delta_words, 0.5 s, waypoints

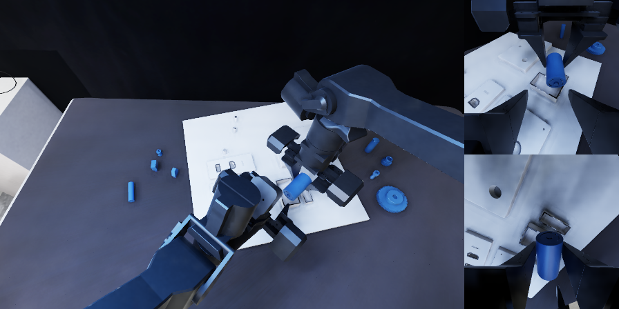R 131 468 219, -6 100 -7, 67 -1 -74, 29. L 67 456 176, 60 55 58, 70 0 -71, 53. Camera 538, -3 85 53, 100 4 0

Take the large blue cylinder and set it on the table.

R left 1 near 1 tipaway 0 close 7 L right 19 down 3 away 1 cw 1 open 1
